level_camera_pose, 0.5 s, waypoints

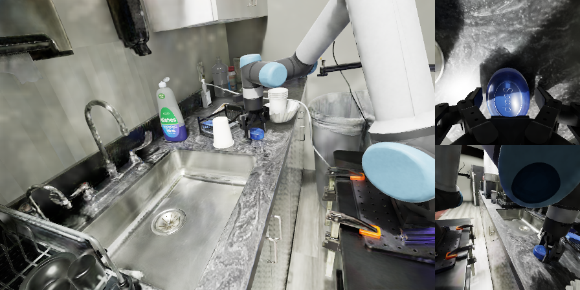R 103 401 836, 0 100 0, 86 0 51, 73. Camera 421, -7 46 88, 99 15 0
R526600459500600500586500551073

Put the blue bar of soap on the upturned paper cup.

R526601459500600500586500551035
